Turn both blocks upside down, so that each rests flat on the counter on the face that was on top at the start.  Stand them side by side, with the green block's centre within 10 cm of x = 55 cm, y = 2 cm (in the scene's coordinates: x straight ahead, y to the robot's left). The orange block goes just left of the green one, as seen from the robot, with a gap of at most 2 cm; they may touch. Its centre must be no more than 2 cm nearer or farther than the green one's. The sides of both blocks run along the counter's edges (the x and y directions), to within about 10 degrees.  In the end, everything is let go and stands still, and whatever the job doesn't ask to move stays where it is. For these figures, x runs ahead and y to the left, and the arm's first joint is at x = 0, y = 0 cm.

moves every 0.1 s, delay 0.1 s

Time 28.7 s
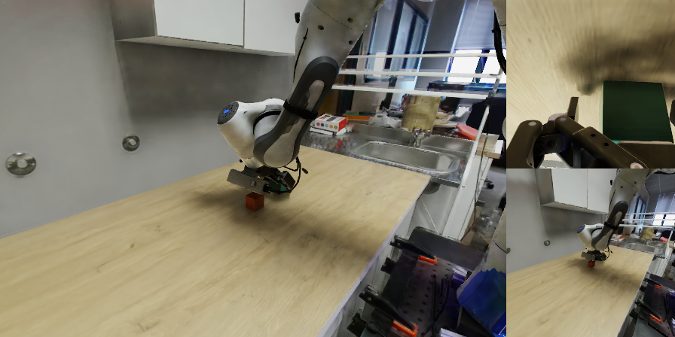C521 R527592443545577545428502569088e565461356

R500489503503500500460
R500490502503500500460
R500491501503500500460
R500492500502500500460
R501494498501500500460
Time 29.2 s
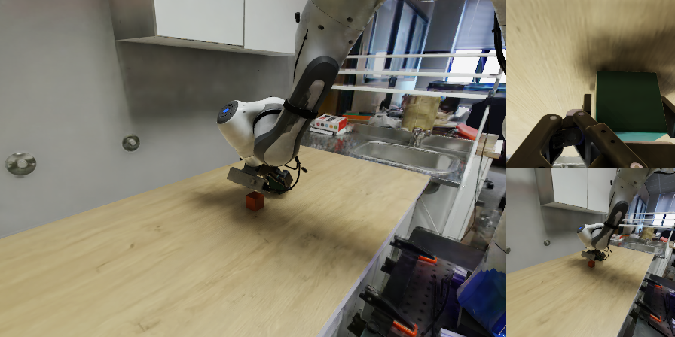C521 R526590444546575547428500569060e565461355

R501496498500500500460
R502498498500500500460
R502499499500500500460
R502499498499500500460
R502500498
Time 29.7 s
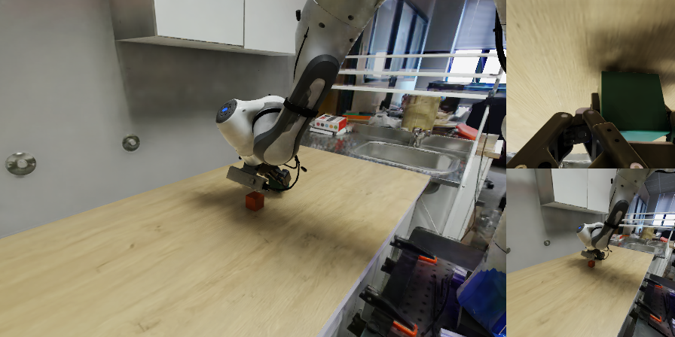C521 R526589444546575548428500569052e565461355

R502500498
R501501498
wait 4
R499492499
R499484499499499501490
R497478494491499509490
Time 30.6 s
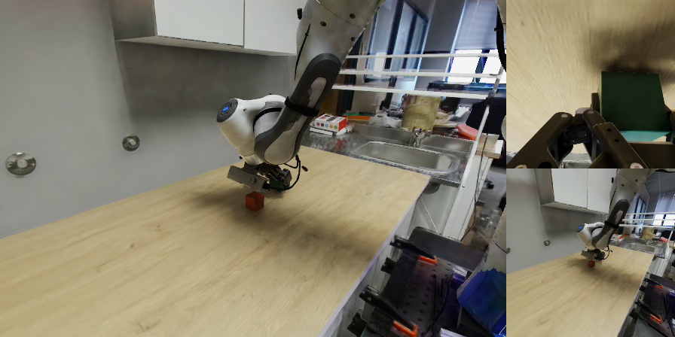C521 R527588444546575548428500569051e566460355

R495474490482499516490
R493480484474499524490
R491485483469498529490
R491491482469498531490
R490495481470498530490
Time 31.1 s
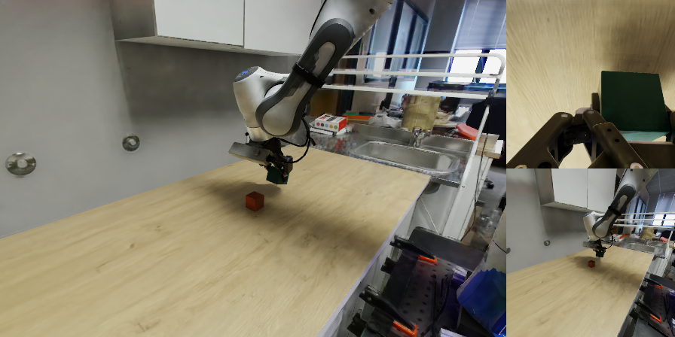C521 R524581439527593526428502569051e578452357

R489498481471498529490
R487500482472498529490
R485500484472498530490
R486500485471499530490
R486499484470499530490
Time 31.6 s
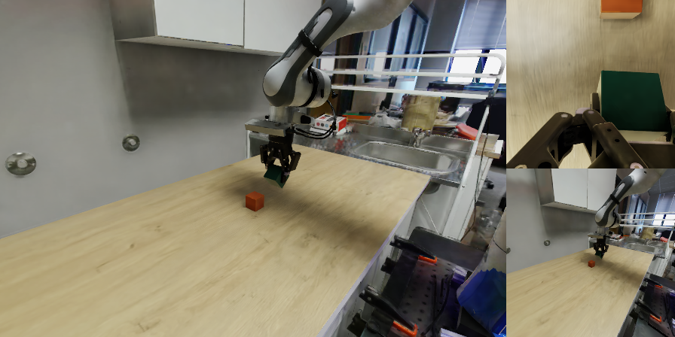C521 R521580431490599487427502568051e589448364

R483498486468499531490
R480501489469500530490
R478506492469500530490
R478516496477500522490
R478525499485501515490
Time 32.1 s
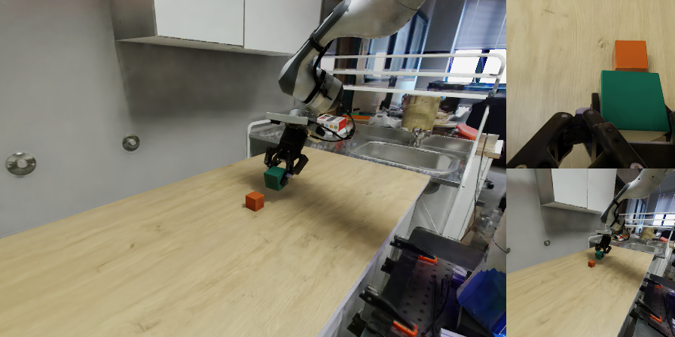C521 R518578421458576451425501566051e593451373

R478528501492501508490
R478526500496501505490
R482520502497502503490
R486517506499502502490
R490514510500503502490
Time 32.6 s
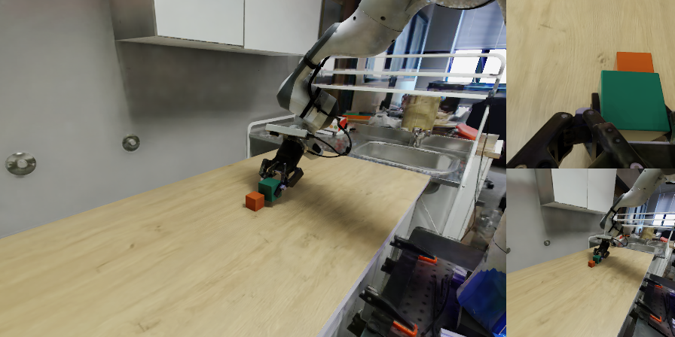C521 R513585417453567443424501564051e590458380

R492512512500503501490
R493511512500503501490
R493510512500503501490
R493514512500503501490
R493517512500503501490
R494516511500503501490
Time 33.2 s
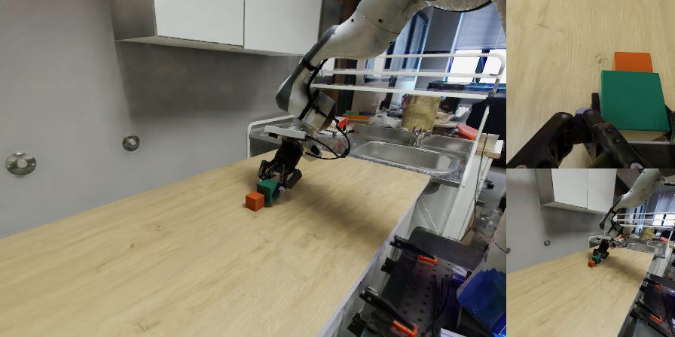C521 R512586417452567443424501565051e589458381

R495513509
R496510509
R496507508
R496506508
R496506508
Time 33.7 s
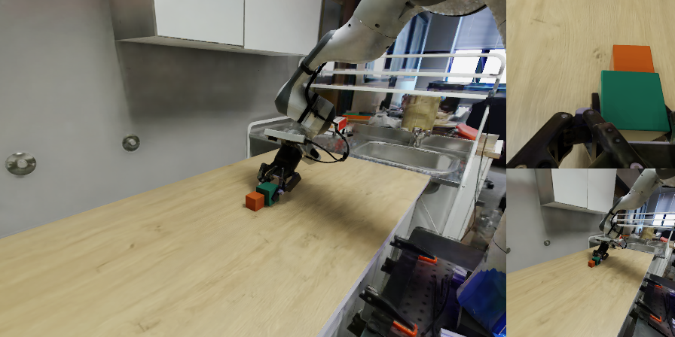C521 R512588417452566443424501565051e588460382

R497506507
R498505505
R500503503
R501503501
R501503500
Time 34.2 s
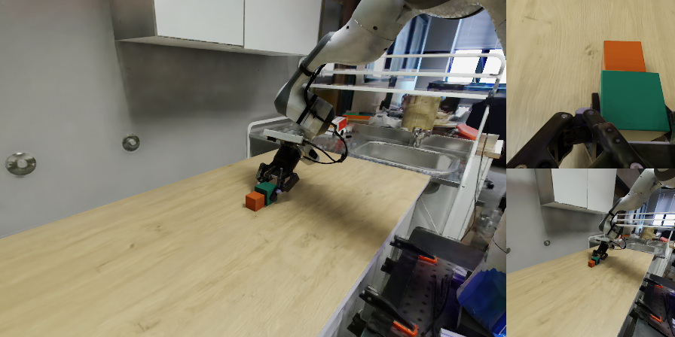C521 R511589419450566444425500567051e588461383

R501503500
R501503500
R501502500500500499537
R501502500500500499537
R503494502500500499537
R505485504500500499530
